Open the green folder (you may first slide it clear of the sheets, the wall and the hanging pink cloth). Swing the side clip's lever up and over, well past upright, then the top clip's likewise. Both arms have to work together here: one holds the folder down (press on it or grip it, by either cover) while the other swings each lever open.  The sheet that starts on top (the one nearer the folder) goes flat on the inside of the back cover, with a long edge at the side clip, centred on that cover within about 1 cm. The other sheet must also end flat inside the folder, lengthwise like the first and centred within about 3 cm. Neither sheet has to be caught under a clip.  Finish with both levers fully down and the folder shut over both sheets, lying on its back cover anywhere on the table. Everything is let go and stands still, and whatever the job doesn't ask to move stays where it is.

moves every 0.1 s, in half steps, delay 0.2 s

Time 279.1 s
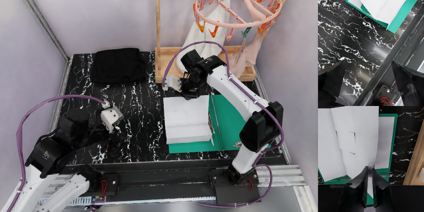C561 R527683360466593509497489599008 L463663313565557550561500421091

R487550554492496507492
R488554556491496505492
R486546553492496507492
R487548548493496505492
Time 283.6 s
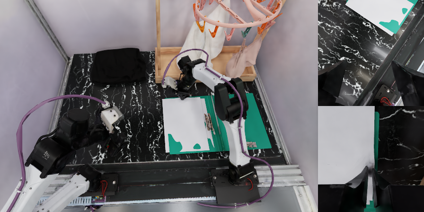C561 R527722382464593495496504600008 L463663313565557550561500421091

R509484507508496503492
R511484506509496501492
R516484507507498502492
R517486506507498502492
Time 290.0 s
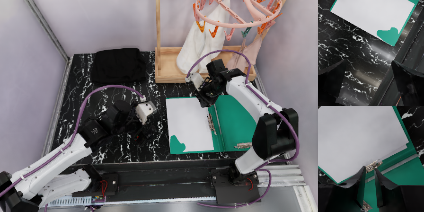C561 R549696357466592521557502582018 L489679325568561540553497415091

R561530446507590502500 L630508574516506485500
R554534451507584502500 L635494576518506480500
R544534459509578501500 L632488575520506479500
R539536461511574500500 L626494569518506480500
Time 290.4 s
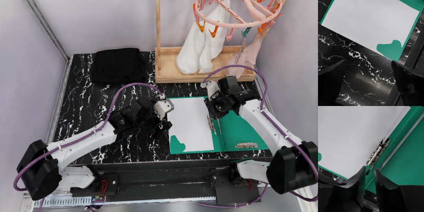C561 R558697345476590537585501553018 L504690334569562536549497413091

R535538463511572500500 L612502557516506481500
R534538461513572499500 L602508548515506483500
R526530479508554499500 L589514536513506484500
R520520496505538496500 L581516531513506484500
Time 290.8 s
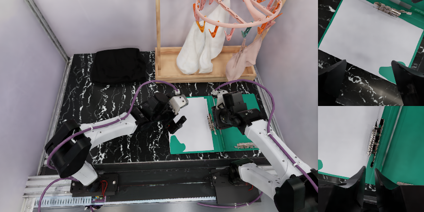C561 R563701336487587547597502524018 L519696343573558536546498411091

R515514511500524494500 L577518526513506484500
R511516513499516492500 L576518524512508482500
R511514511499510492500 L563500518511506485500
R509512512499508492500 L552482512511506485500
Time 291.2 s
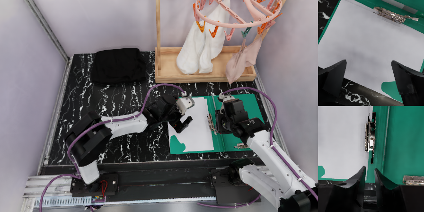C561 R565702333493585552600503508018 L527705347574557536544499410091

R508510510500506494500 L540464508510504487500
R507508506 L534458506510504487500
R503504503 L532464505509504490500
L529470502507504491500
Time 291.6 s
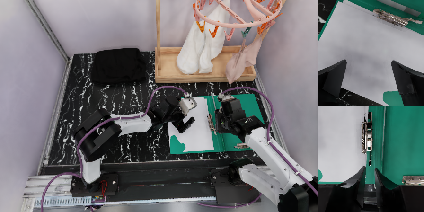C561 R566703334497586551600501504018 L531708349576554536543499410091

R500504496 L524474501505502492500
R500504496 L515484501504502494500
R500504496 L504496500
hold
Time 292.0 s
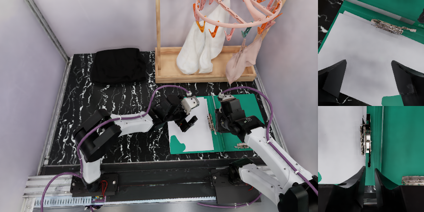C561 R566704335499585552600500504018 L534704349579550536542500409091

L498506501
L497506499
L497506499
L497506499
L497506499
L497504499
L497504499
L497506499
L497530499
L497556499
R497512497506500500500 L497580499
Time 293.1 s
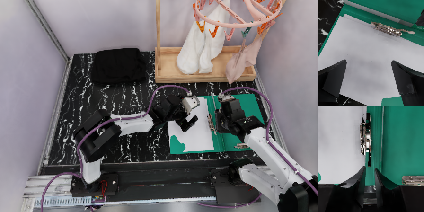C561 R566704334498586552600500504018 L535703349579549536542500409091

R497524497511500500500 L492594497
R497522497511500500500 L494568496
R495518508518502502500 L495540498
R492514518524504501500 L496518500
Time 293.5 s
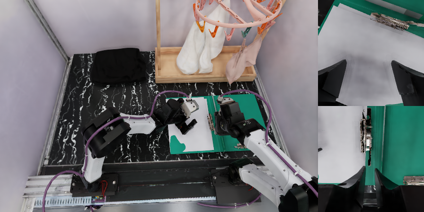C561 R566707332498586551600500505018 L535715349578551536542500409091

R494524517522504502500 L496512500505500496500
R496524517518504502500 L492522497
R498518522513506501500 L490526495
R497514525513506501500 L490524495
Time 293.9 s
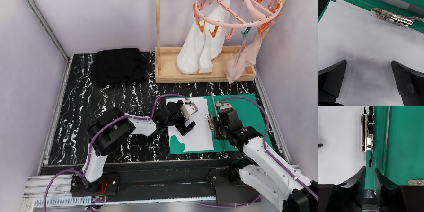C561 R566713330496583555600500507018 L535718349579549536542500409091

R498508522511506500500 L490518495
R497508520511504500500 L490520495
R498508518508504499500 L487524494
R498510516508504499500 L486530492
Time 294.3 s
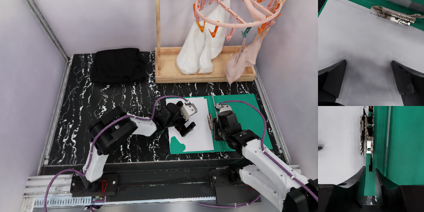C561 R565716332496581558600500506018 L535720349579548537542500409091

R499510513506504500500 L484534491
R499504513507504502500 L482534492496498506500
R499500515507504502500 L481534490494498507500
R498494516509504501500 L479534491495498508500
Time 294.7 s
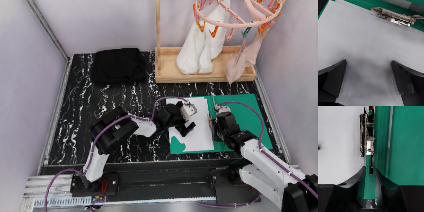C561 R565719332497582558600500506018 L536720350581546537542501409091

R498492516507504502500 L479534489495498508500
R501494513506504500500 L479534489495498508500
R500494511504504500500 L479532489493498509500
R502494510504504500500 L479532489493498509500
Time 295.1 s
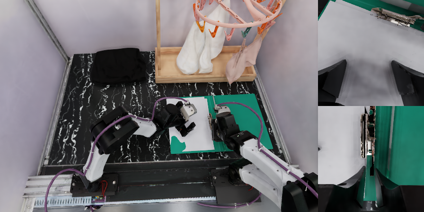C561 R565719332496581558600500506018 L536720350581545537542501409091

R500496506 L481532490494498511500
R501496504 L481532490494500511500
L482530492494500511500
L482530492494500511500
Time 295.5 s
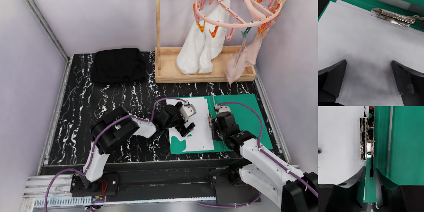C561 R565719333497580560600500505018 L536720349581544538542501409091

L484530491494500511500
L484528491494500511500
L484526493493500509500
L484524493493500509500
L486524492495500508500
L488524492495500508500
L487524490495500508500
L488524492495500508500
L488524492495500508500
L486524492495500508500
L486524492495500508500
L486524492495500508500
L488524492495500508500
R500500500500500500495 L488524492495500508500
R500500500500500500495 L488524492495500508500
R500500500500500500493 L486524492495500508500
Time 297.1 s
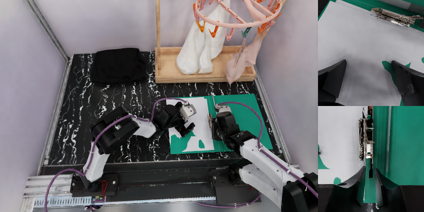C561 R565718333497580560600500504018 L536720349581544538542501409091

R500500500500500500494 L486524492495500508500
R500500500500500500495 L486524492495500508500
R500500500500500500495 L488524492495500508500
R500500500500500500495 L488524492495500508500
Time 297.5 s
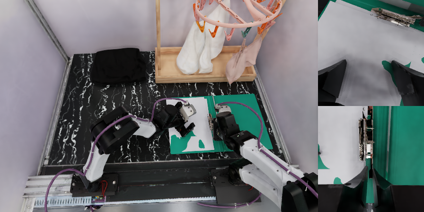C561 R565718333497580560600500504009 L536720349581544538542501409091

R500500500500500500495 L486524492495500508500
R500500500500500500495 L486524492495500508500
R500500500500500500506 L486524492495500508500
R501496502 L488524492495500508500
R499494503 L488524492495500508500
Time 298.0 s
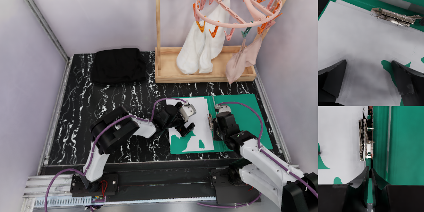C561 R565718333497580560600500504006 L536720349581544538542501409091

R498486507484500498500 L488524492495500508500
R500478511469500497500 L486524492495500508500
R498472518454500498500 L486524492495500508500
R496466523449500501500 L486524492495500508500
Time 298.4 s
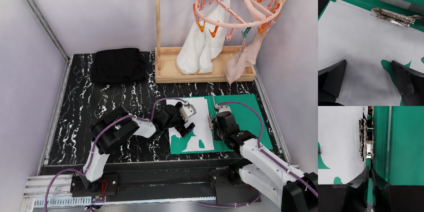C561 R565718333498581558600499504006 L536720349582544537541501409091

R495470526447498501500 L488524492495500508500
R495470526445498502500 L486524492495500508500
R495470530441498502500 L486524492495500508500
R494470534441498502500 L487524494495498508500
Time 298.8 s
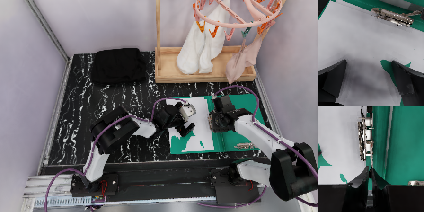C561 R565715335501595531600498504007 L536720349582544537541501409091

R494472541437500503500 L488524492495498508500
R493474543432500503500 L488524492495500508500
R494478550461502504500 L488524492495500508500
R495482553490502506500 L489524489495500508500
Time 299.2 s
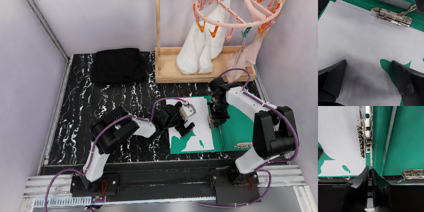C561 R565712339504600496600497505007 L535720350581544538542501409091

R497490557518502508500 L491524488493502509500
R495494571531502507500 L491524488495502508500
R495502581537502507500 L491524488495502508500
R493508593544502509500 L491524488495502508500
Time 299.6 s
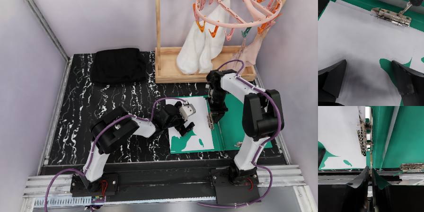C561 R565711343504598481600497506007 L535720350581544539543501410091

R494516601549502509500 L491524488493502509500
R493522608552502508500 L491524488493502509500
R493524604548502507500 L490524487495502508500
R494524588541502506500 L490524487495502508500
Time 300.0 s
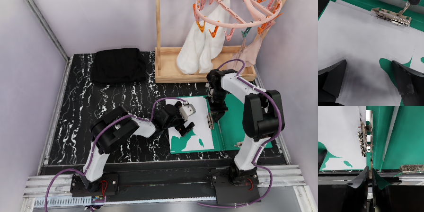C561 R564711345503599485600498506007 L535720350581544539543501410091

R497524570530502505500 L490524487495502508500
R498522550522502507500 L491524488493502509500
R499518535515502505500 L490524487493502509500
R498516529512502504500 L490524487495502508500
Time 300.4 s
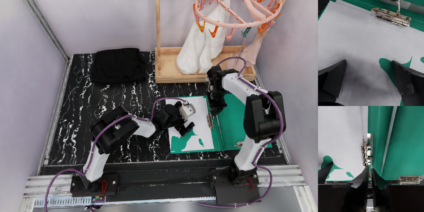C561 R564712353502600499600498506007 L535720350581544539543501410091

R500514522508502503500 L490524487495502508500
R501510513505502502500 L490524487493502509500
R500508506 L490524487493502509500
R501504502 L490524487495502508500
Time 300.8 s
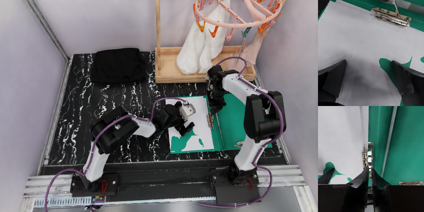C561 R564713356501600504600499505007 L535720350581544539543501410091

L490524487495502508500
R500500496 L490524487495502508500
R502500493 L490524487493502509500
R502498493 L490524487493502509500
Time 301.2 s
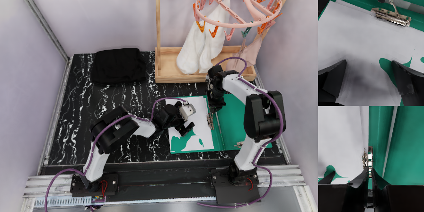C561 R563714358500600506600500505007 L535720350581544539543501410091

R502498493 L490524487495502508500
R502498493 L490524487495502508500
R502498493 L490524487493502509500
R502498493 L490524487495502508500
R502498493 L490524487495502508500
R502498493497500499514 L490524487493502509500
R502498493497500499512 L490524487493502509500
R502498493497500499510 L490524487495502508500
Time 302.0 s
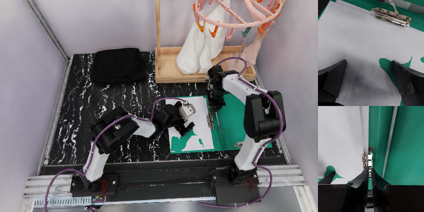C561 R563714358500600507600500505007 L535720350581544539543501410091

R500498494 L490524487495502508500
R500498494 L490524487495502508500
R500498496 L490524487495502508500
R500494496513500501500 L490524487493502509500
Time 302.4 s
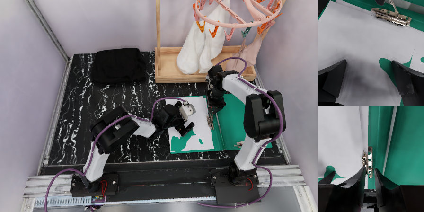C561 R564714358500600506600500505018 L535720350581544539543501410091

R499492498529500502500 L490524487493502509500
R500488500542500503500 L490524487495502508500
R498472518557500503500 L490524487495502508500
R495468536551500504500 L490524487495502508500
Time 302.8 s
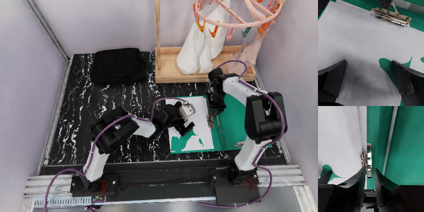C561 R564716354500600506600499505018 L535720350581544539543501410091

R493474542539500502500 L490524487495502508500
R489484539524500501481 L490524487493502509500
R491492527515498501481 L490524487493502509500
R496494523514498497488 L490524487495502508500
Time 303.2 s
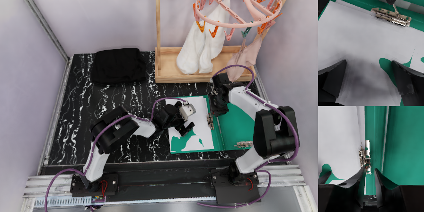C561 R565713354498597523600501504015 L535720350581544539543501410091

R498494522513500499500 L490524487495502508500
R500494522513500499500 L490524487495502508500
R500494522513500499500 L490524487495502508500
R498500529508500499497 L491524488495502508500
R499508537504500499497 L490524487493502509500
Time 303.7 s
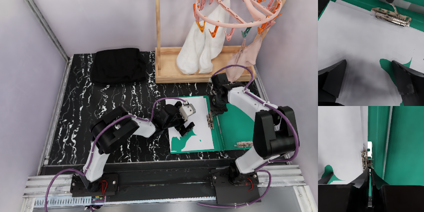C561 R564713354498597525600500504003 L535720350581544539543501410091

R500518543499500498497 L490524487495502508500
R497528548495500498497 L490524487495502508500
R498524544 L490524487495502508500
R496528540489500500497 L490524487493502509500
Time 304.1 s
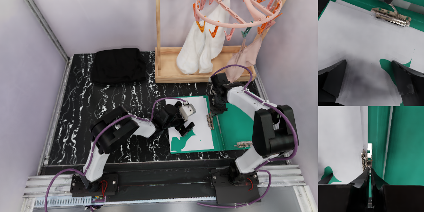C561 R564714355499597524600500505003 L535720350581544539543501410091

R497528536486500501497 L490524487495502508500
R496526534481500501497 L490524487495502508500
R496522529484500502497 L490524487493502509500
R495516521482500503500 L490524487493502509500
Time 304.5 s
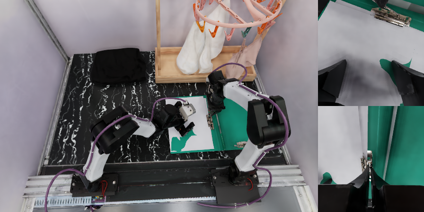C561 R564718358501599516600498505002 L535720350581544539543501410091

R494510502476500505500 L490524487495502508500
R495516493472500505500 L490524487495502508500
R500500500500500500500 L490524487495502508500
R500500500500500500500 L490524487495502508500
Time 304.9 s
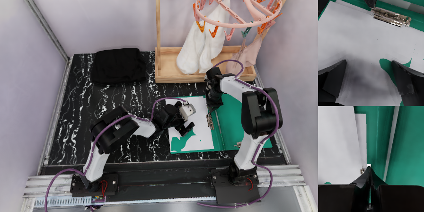C561 R564721364502599513600497504000 L535720350581544539543501410091

L490524487493502509500
L490524487493502509500
R500502496 L491524488495502508500
R500502494 L490524487495502508500
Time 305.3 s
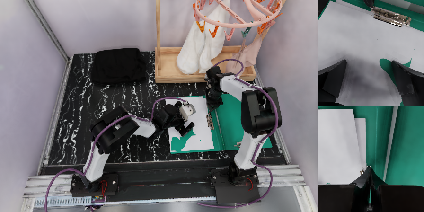C561 R564721365502599514600497504000 L535720350581544539543501410091

R500502494 L490524487495502508500
R500502494 L490524487493502509500
R500502494 L490524487493502509500
R500500494 L490524487495502508500
R500500494 L490524487495502508500
R500500494 L490524487495502508500
R500500494 L490524487495502508500
R500500494 L490524487495502508500
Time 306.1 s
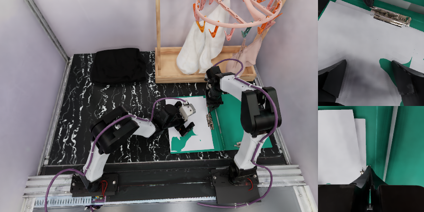C561 R564721365502599513600497504000 L535720350581544539543501410091

R500500494 L490524487493502509500
R498496488495500504500 L490524487495502508500
R493492481492498507500 L490524487495502508500
R493494477492498507500 L490524487495502508500
R496498478496498506500 L490524487493502509500
R496504484 L490524487493502509500
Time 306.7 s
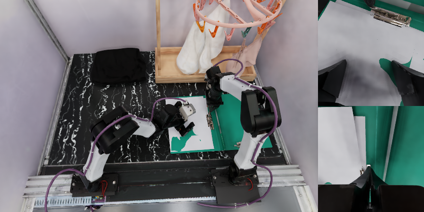C561 R564721364502599511600497504000 L535720350581544539543501410091

R498510488 L490524487495502508500
R498512488 L490524487495502508500
R498516488 L490524487495502508500
R498518488 L490524487493502509500
R498520488 L490524487495502508500
R498520488 L490524487495502508500
R498520488 L490524487495502508500
R498520488 L490524487493502509500
R498520488 L490524487495502508500
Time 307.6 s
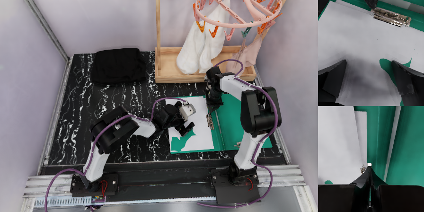C561 R564721363501599510600498504000 L535720350581544539543501410091

R498520488 L490524487495502508500
R498520488 L490524487495502508500
R498520488 L490524487495502508500
R498520488 L490524487495502508500
R498520488 L490524487495502508500
R498520488 L490524487495502508500
R498520488 L491524488495502508500
R498520488 L491524488495502508500
R498520488 L490524487495502508500
R498504488 L490524487495502508500
R498486488 L490524487495502508500
R502452482501504502500 L490524487495502508500
R504420477501510502500 L491524488495502508500
R511404463507526502514 L491522488495502508500
R518396463515540501508 L490524487495502508500
R526412447519556499509 L490524491495502508500
R536438428517568495500 L491524493495502508500
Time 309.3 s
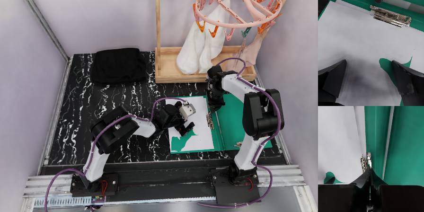C561 R564714360502600509600498500005 L535720350581544539543501410091

R542464411512576493508 L492524495495502508500
R543472412512580493506 L490524497495502508500
R546472420515582494510 L491524499495502508500
R549476423515584494506 L491524499495502508500
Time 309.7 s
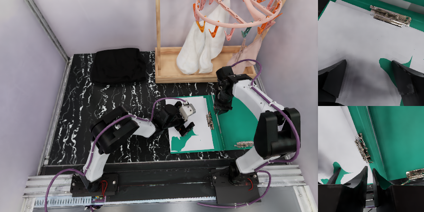C561 R568704351506598517596499472013 L535720350581544539543501410091

R557486420510586494505 L492524501495502508500
R562498416506588493500 L493524503495502508500
R567510412500590496500 L493524503495502508500
R571516408499590496500 L493524503495502508500
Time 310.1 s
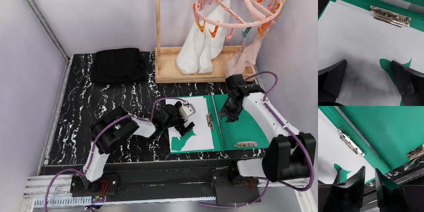C561 R575700340515597520579501439020 L535720350581544539543501410091

R571520408499590496500 L493522503495502508500
R571520408497590497500 L493522503495502508500
R567520407497588497500 L493522503495502508500
R567522407497586499500 L493522503495502508500
